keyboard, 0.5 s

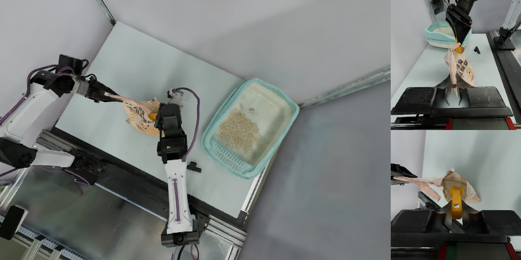R -139 676 133, -37 68 63, 86 50 -3, 21. L -305 655 204, 95 11 -28, -29 9 -95, 11. Camera 907, 1 99 11, 100 -1 0

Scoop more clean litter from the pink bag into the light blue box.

R> a3 s2 e6 x21 L> a1 f1 w1 x11
